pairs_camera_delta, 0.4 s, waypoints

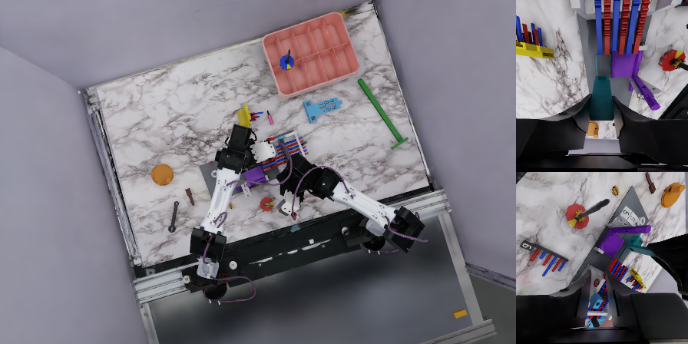R 83 32 1351, -61 25 75, -76 -46 -46, 28. L -59 -39 1349, 26 -5 96, 35 93 -4, 36. Camera 1462, 0 -5 -100

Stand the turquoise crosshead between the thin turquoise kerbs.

R: position x=-2 y=+1 z=-5 rotation rx=+0.4 ry=+0.3 rz=-0.5 grip=+1 | L: position x=+3 y=+2 z=+14 rotation rx=-0.7 ry=-0.3 rz=-0.6 grip=-36
